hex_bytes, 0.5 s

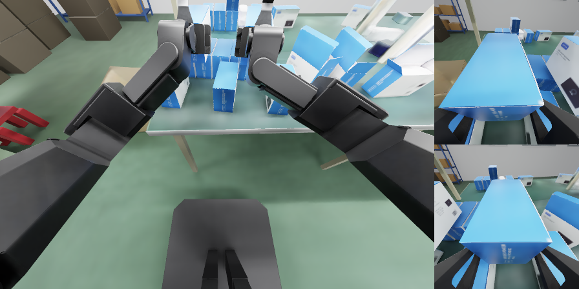R 128 184 490, 13 35 93, 99 0 -14, 82. L -76 184 517, 11 36 93, 99 -1 -11, 81. Base. Camera 382, 0 87 50, 100 0 0

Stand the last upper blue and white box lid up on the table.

6FC8C25388408177DF59971280C5158488237F45A4800800800
